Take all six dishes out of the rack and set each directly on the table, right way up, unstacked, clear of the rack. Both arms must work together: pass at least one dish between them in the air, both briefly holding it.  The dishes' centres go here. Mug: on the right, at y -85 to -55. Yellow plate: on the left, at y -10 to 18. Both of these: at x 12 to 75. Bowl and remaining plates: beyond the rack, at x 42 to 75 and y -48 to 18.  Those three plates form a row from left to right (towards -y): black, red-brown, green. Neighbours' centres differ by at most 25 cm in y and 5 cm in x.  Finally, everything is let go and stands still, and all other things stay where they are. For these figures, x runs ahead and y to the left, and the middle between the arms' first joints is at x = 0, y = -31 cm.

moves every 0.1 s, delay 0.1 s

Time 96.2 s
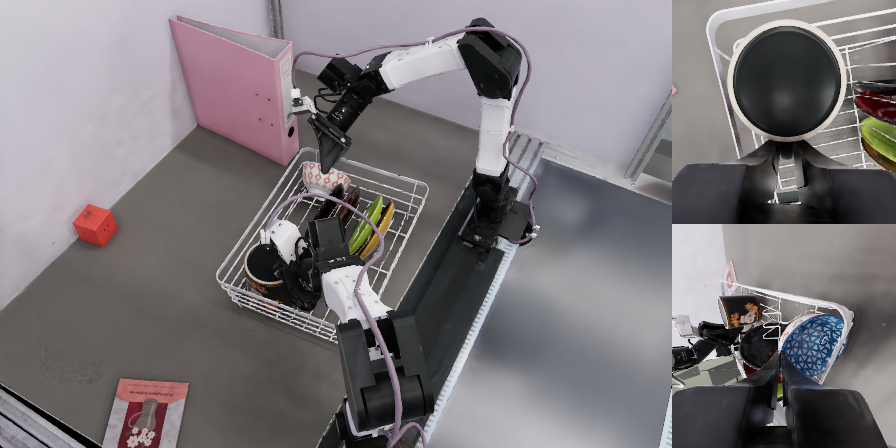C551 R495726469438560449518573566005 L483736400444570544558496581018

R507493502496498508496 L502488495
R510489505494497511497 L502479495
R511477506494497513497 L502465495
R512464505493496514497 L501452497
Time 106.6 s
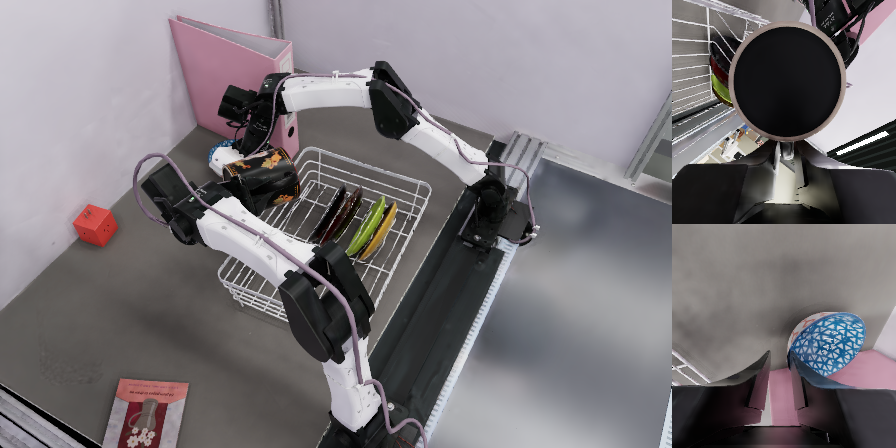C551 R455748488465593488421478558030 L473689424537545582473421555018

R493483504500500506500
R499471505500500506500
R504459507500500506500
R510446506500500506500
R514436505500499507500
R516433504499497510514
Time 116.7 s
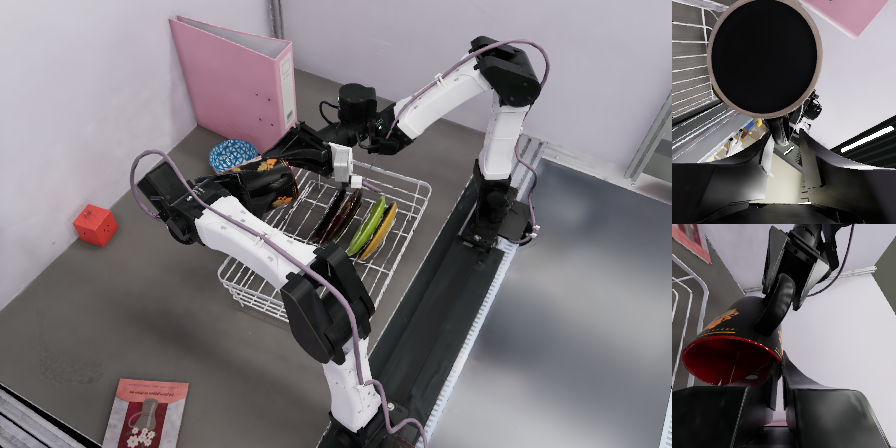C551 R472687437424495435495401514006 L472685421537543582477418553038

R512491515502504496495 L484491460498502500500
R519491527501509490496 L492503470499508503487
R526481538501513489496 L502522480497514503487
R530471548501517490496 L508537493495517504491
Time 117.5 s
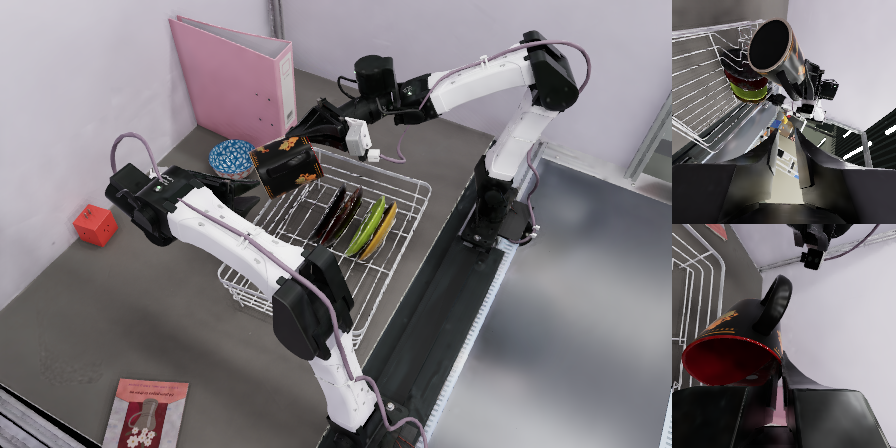C551 R483686451416516448474405514005 L470679412542542581511409541025

R530482547500519486496 L512542509498519509500
R532479546500519487495 L512544510497518509500
R533478545501519487495 L511545511497518510500
R534480544501519487495 L510546511496518511500
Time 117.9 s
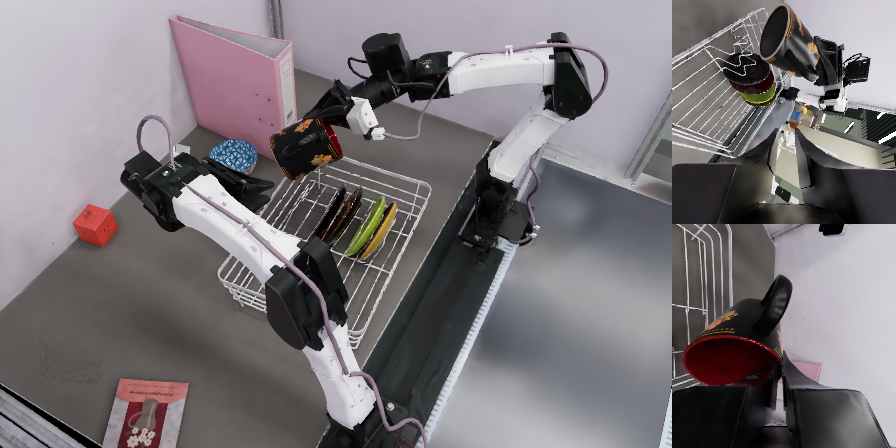C551 R490685464413531462459411519005 L475683417550542575533410528025

R536483543501519486496 L510547511496518511500
R537488543500519485496 L509548510495517512500
R539490542500519484496 L510550509495517512500
R540493540500519484496 L510551509494517513500
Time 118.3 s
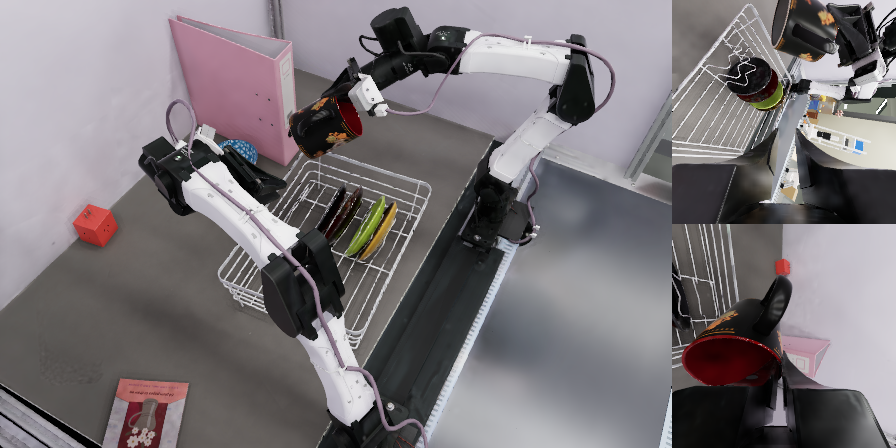C551 R498682476414545478450418526005 L479687422557544570552415511025

R541496539500518483495 L509551509494517514500
R540503537499518481496 L508551509494517514500
R540510536498518479496 L509552508494517514500
R539519534496518476496 L508552508494518514500
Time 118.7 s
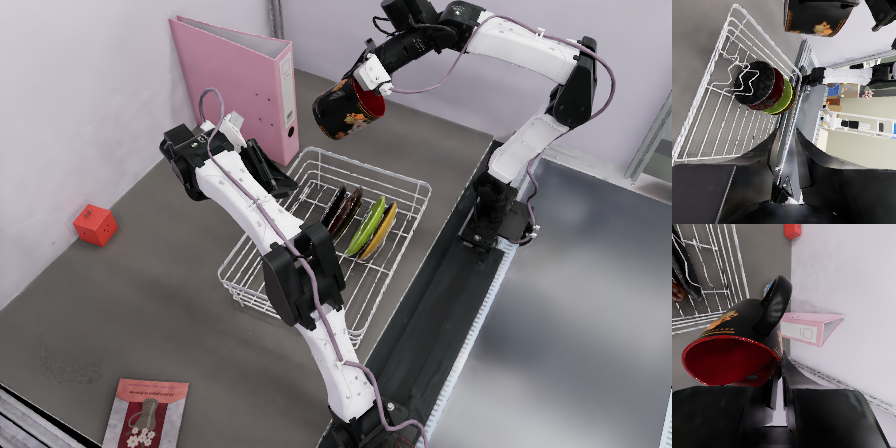C551 R508680487419558492443425535005 L484692428561548563567426492025

R539527532495518475496 L508553508494518515500
R540533529494517474496 L508553508494518515500
R540536526493516474496 L509554506494517515500
R539538521492515473496 L508553505494517515500
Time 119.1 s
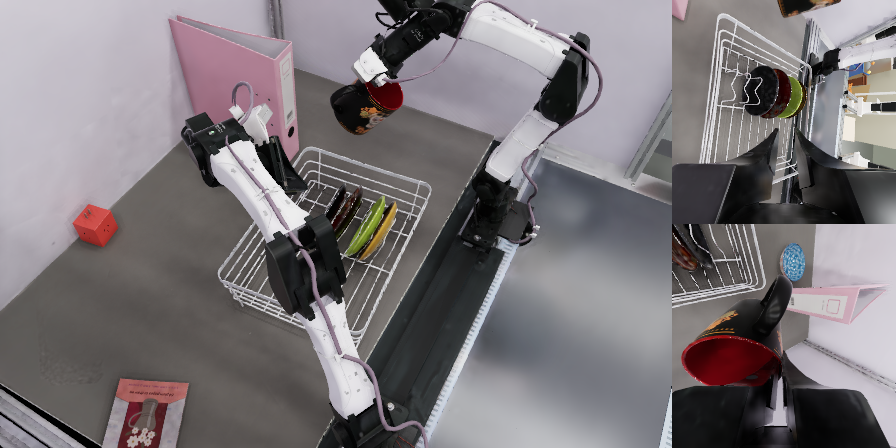C551 R517687497433574502435440546005 L488698433563554556575440472025

R538539518491515473496 L507553506494517516500
R537541515490515473495 L505553508495518517500
R539543512489515473495 L505554508495518517500
R539545508489515473496 L503552506494516516500
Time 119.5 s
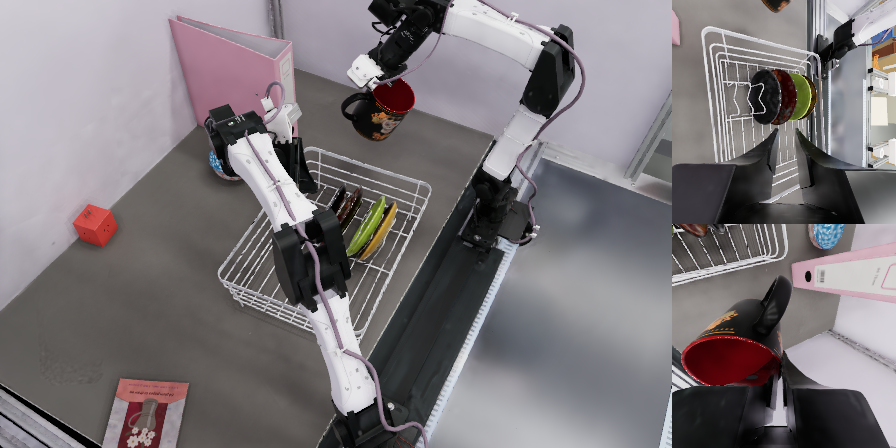C551 R523697504450587504429457556005 L493703438564559549577456454025

R540547504488515473495 L502550503493514514500
R539550498487513473495 L497545498491509510500
R539554493486513473496 L494540494489504507500
R538546490487511477496 L492537491487501504500
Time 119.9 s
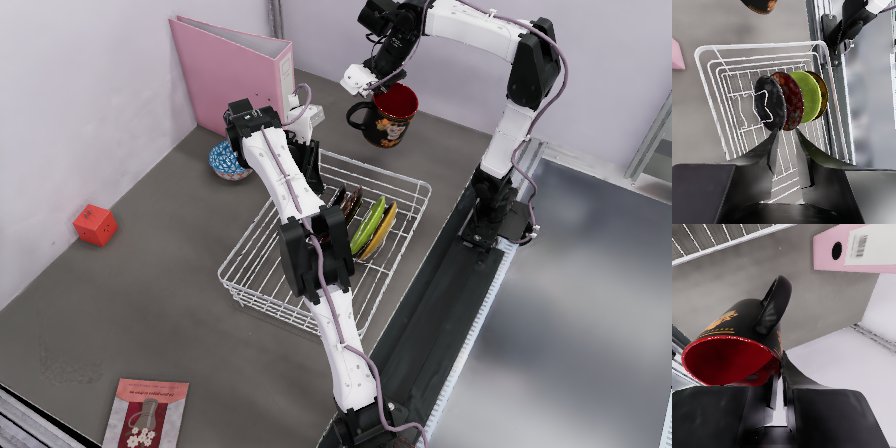C551 R527708508465594502429472564005 L496707442563564544574469440025

R536542486488510479496 L493536491486499502500
R532535486490508483496 L493535490486498501500
R530533486490508484496 L493535490485498501500
R530533486490507484496 L495533490486498500500
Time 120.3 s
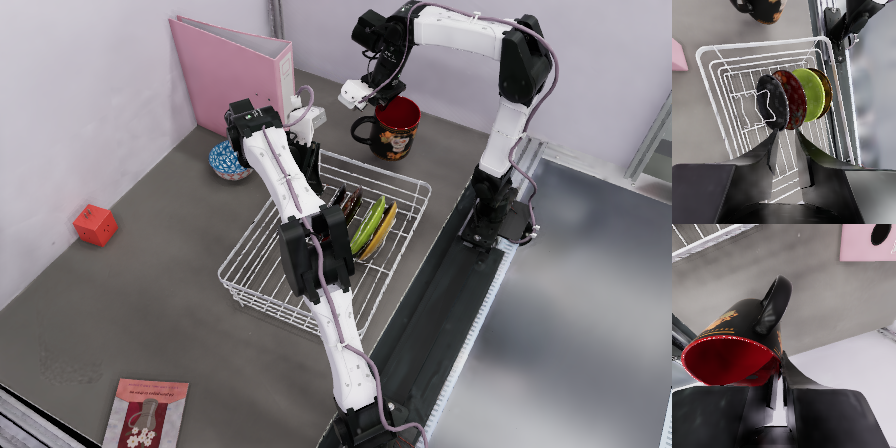C551 R529717507474597498429482568005 L495709442561566543574471439025

R530527486491507484496 L497526490488498499500
R530524486492507485496 L500515491492499499500
R530521486492506486496 L502504493495499499500
R530522485492506486496 L502499496
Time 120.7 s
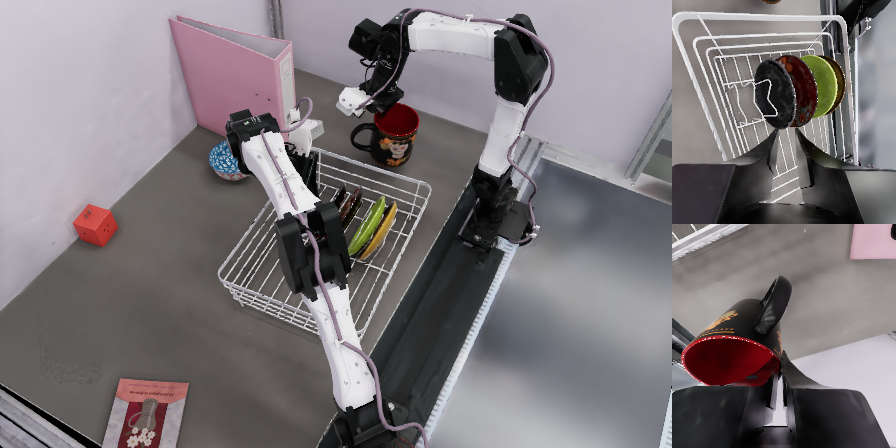C551 R529722508476597497429485569005 L494717441560570537575467442025

R531523485492506486496 L502498498
R531523484492506486496 L502497499
R531523485492506486496 L501497500
R531520485492506486496 L501497501
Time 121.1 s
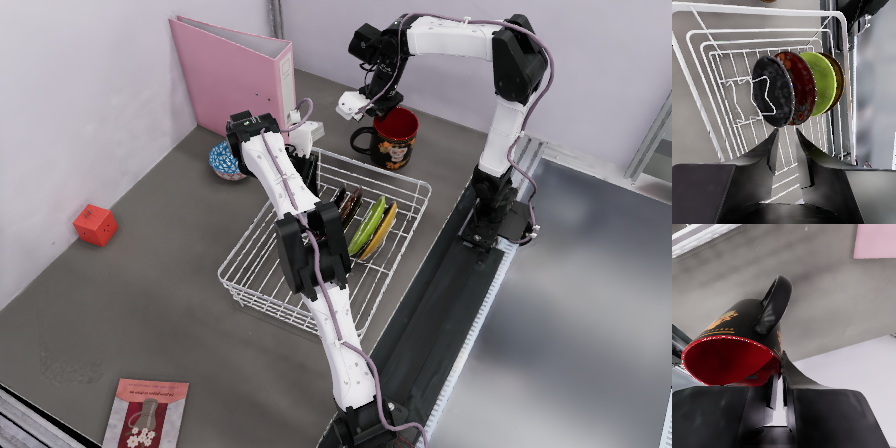C551 R529725508476597497429485569005 L494717440561571536575465443025

R531517485492506486496 L501498501
R531515485492506486496 L501497501
R532514485492506486496 L500498501
R532514484492506486496 L500498501
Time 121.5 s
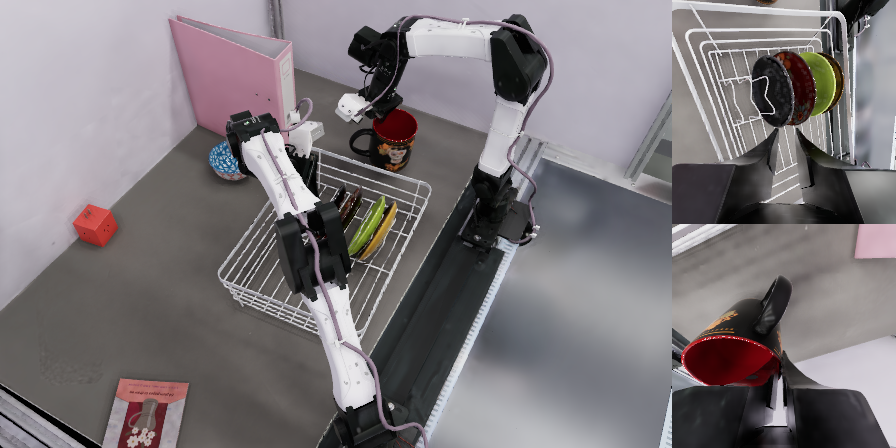C551 R529726508476597498430484569005 L494717440561571536575465444025

R533514484491505486496 L500498501
R531513484492505486496 L500498501
R526508486493503488496 L500498501
R521504489494502490496 L500498501
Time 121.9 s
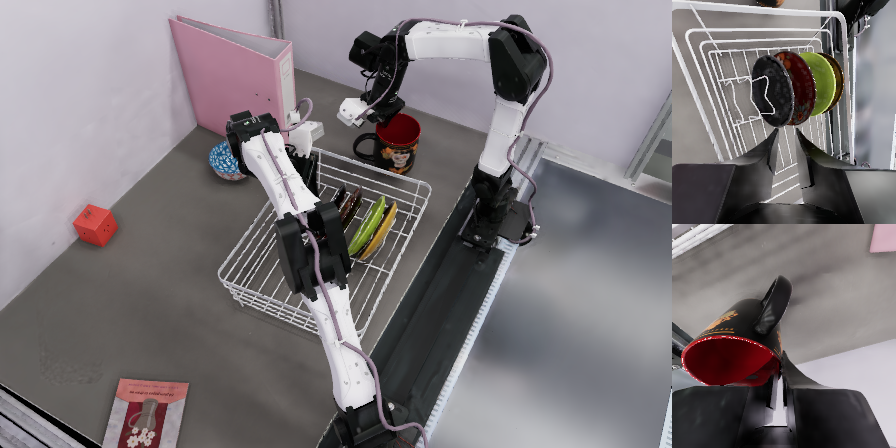C551 R531729506480598496431489572005 L494717440561571536575465444025

R517502490495501493496 L500498501
R513501492496500495496 L501498501
R509500494497500496496 L500498501
R506500495498500498496 L500498501
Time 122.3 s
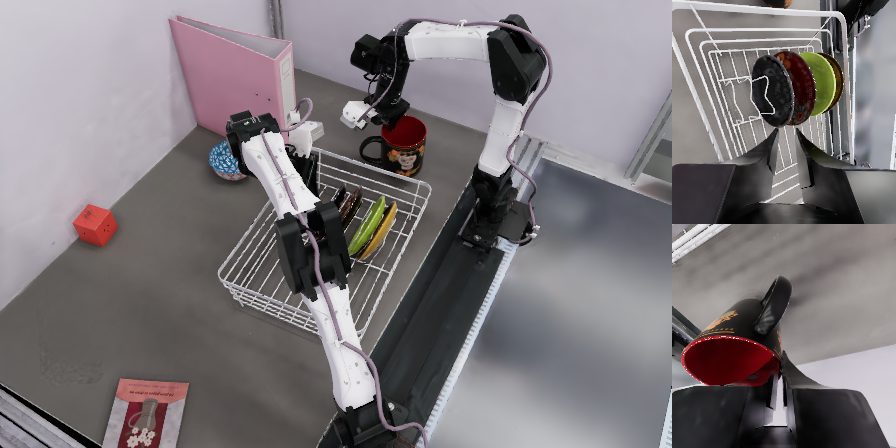C551 R535729505486599493432495573005 L494717440561571536575465444025

R503500497 L501498500
L501498501
L500498501
hold
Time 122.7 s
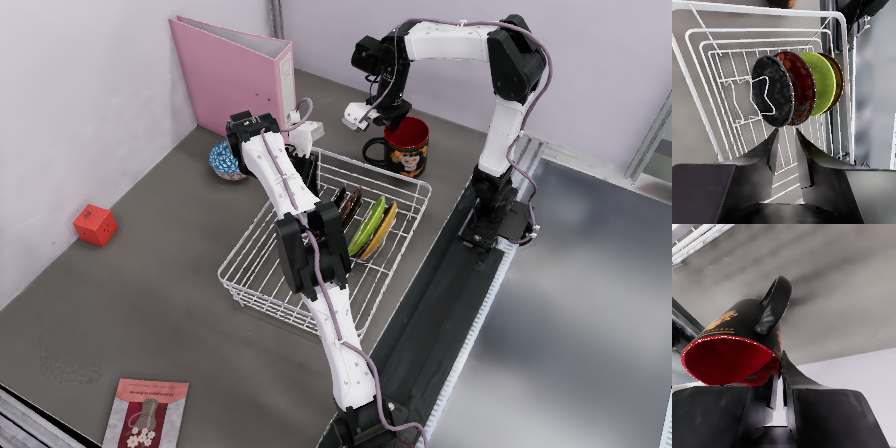C551 R536730504488599492432498573005 L494717440561571536575464444025

hold
hold
hold
hold
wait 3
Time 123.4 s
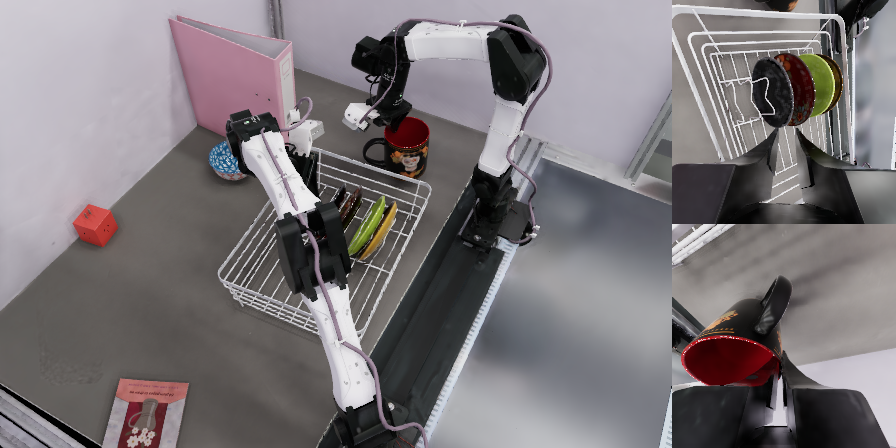C551 R536730504488599491432498573005 L494717440561570537575465443025

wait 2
R498505502502502501496 L503502500501499501500
R497510503504503502496 L505502501501498502500
R496513504505504503496 L508504500501497503500
R495512505506505503496 L508500502503495505500
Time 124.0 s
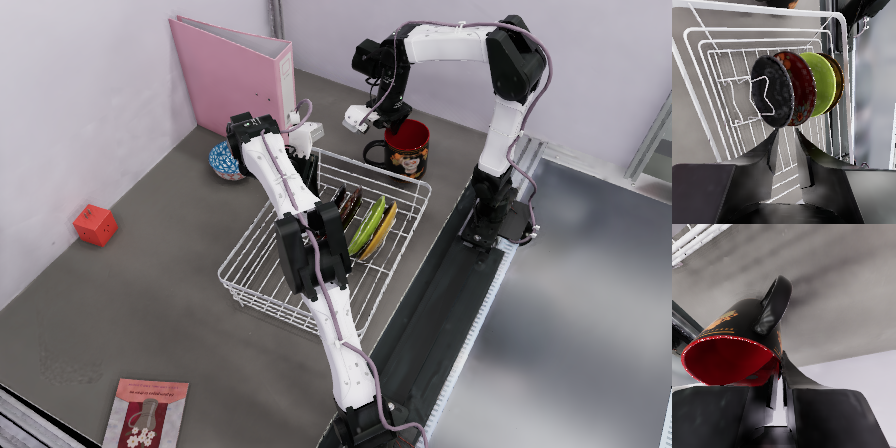C551 R537732503488599491433498574005 L495718440561570536575463445025

R492508508508505504496 L509497504505495508500
R491506509508505504496 L509496506506494510500
R492503508507503504496 L507498507507493511500
R493499506506502503496 L505502507506492511500
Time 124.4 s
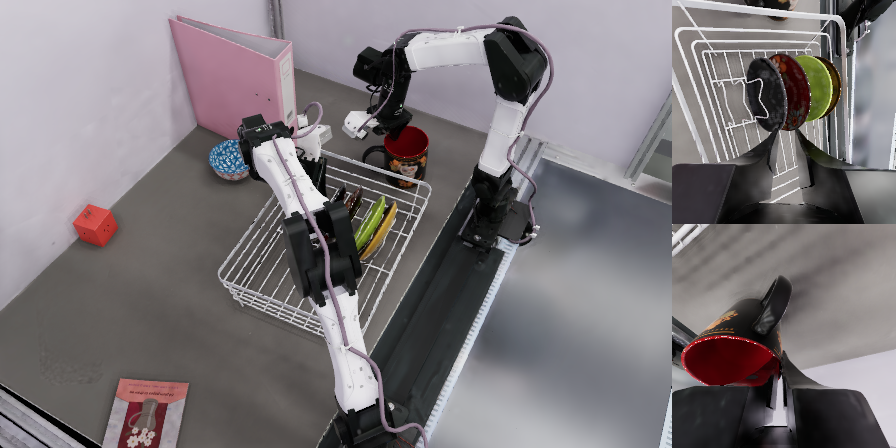C551 R537736504487599495437496578005 L499719439559571539577466447025

R494498505505500502496 L500502507505493510500
R493498505505500502496 L496500508504495508500
R493498505504499502530 L497505511503496507500
R493498505504499502529 L502512512502497506500
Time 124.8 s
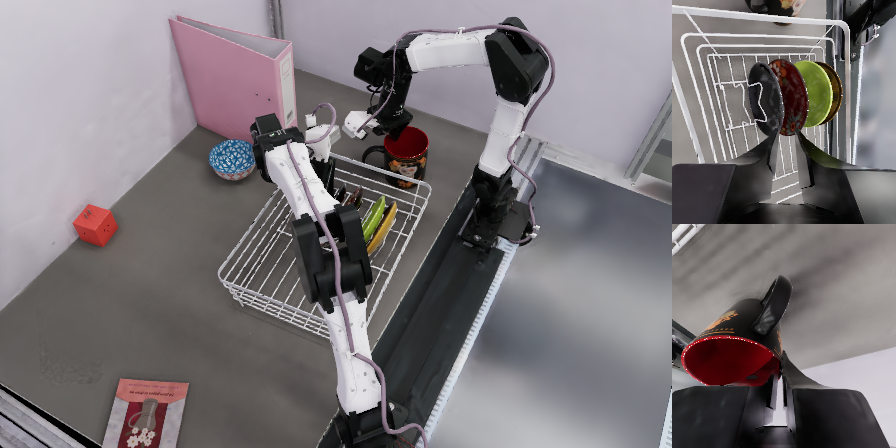C551 R537736504486599496438495578007 L501719440554572543581471449025

R493498504504499502526 L507519514502498505500
R495501502 L510524515501498505500
R498495501 L509523514501498504500
R502488501 L505523514501498504500
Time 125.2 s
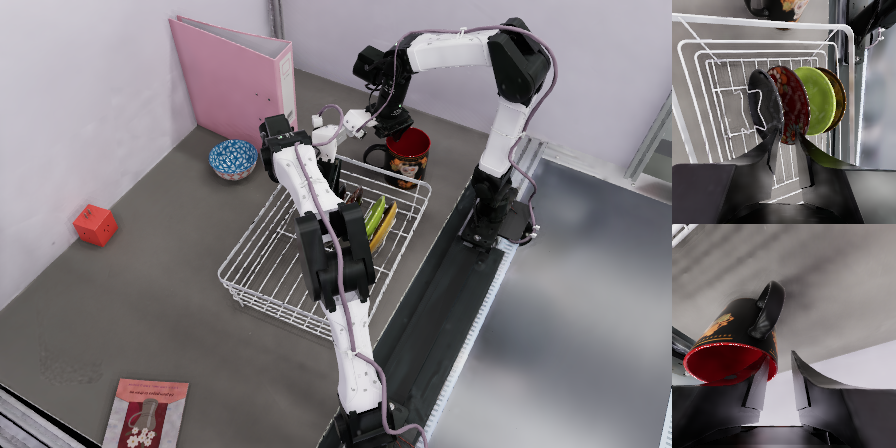C551 R536735505484599500438490578034 L504722443553572544581472449025

R505476500 L501520511500498504500
R507463500 L498518508499498504500
R510454500 L497518505498498504500
R513452498 L496517503498498504500
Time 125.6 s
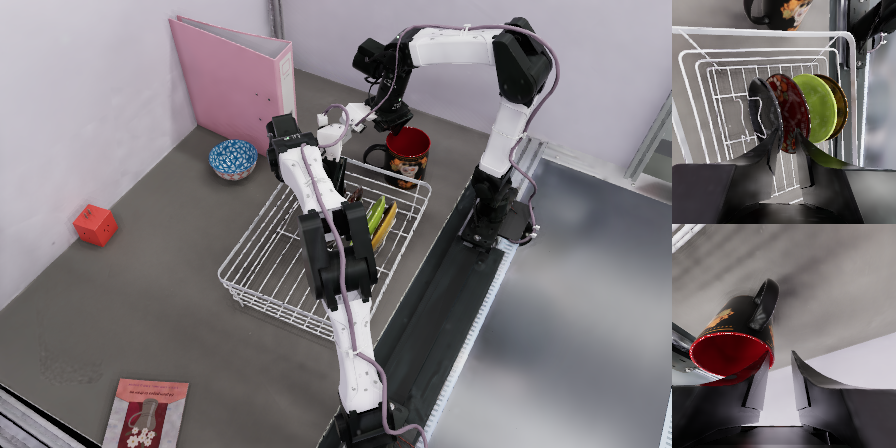C551 R535729506482598502438487577034 L506723445552572546581474448025

R514454496497500496490 L496517503498498504474
R515456495496500495489 L497517503498498504474
R514461496496500495492 L498515502498498503483
R513466495496500495500 L499513501498499502495
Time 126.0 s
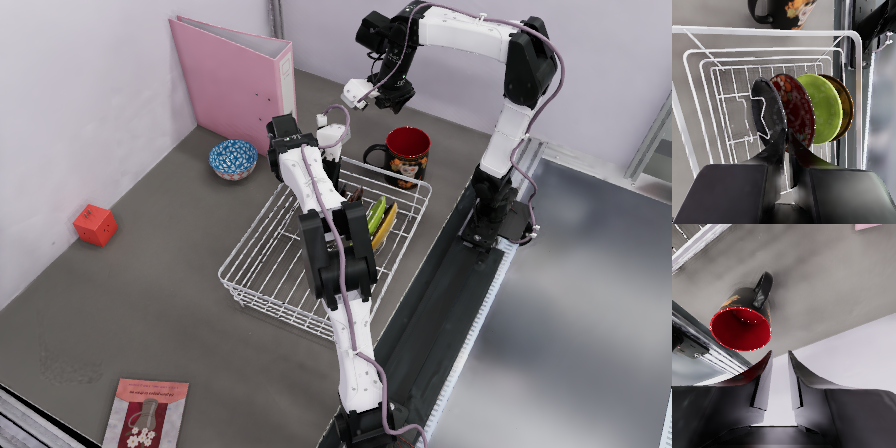C551 R535713506480598503438484577024 L505723446551572547582475449005

R512482495495499494500 L499514500498499502495
R511494496495499494500 L499514500498499502495
R509503497495499494500 L499509500497499501495
R507506498495499494500 L500504500497499500495
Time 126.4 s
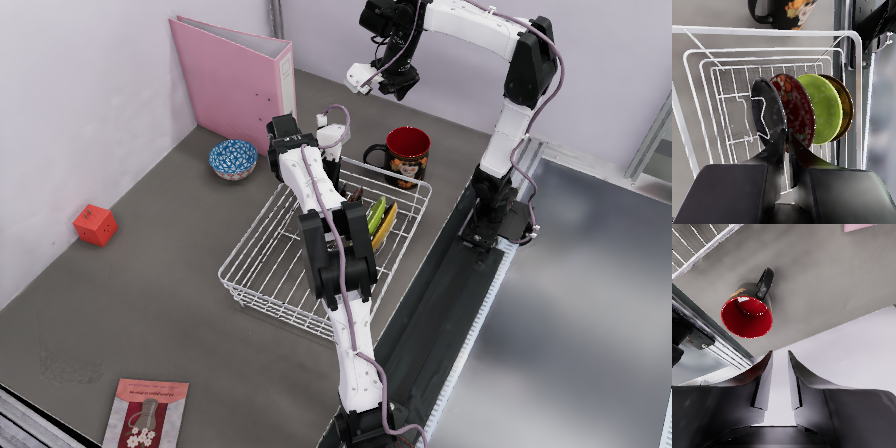C551 R536705505480598503439485577023 L505723446551572547582475449005

R505505500496499495500 L500493500496499498495
R504505501496499496500 L499483500496499496495
R503504501497499497500 L503469498496499493495
R502501500 L506456495498499491495
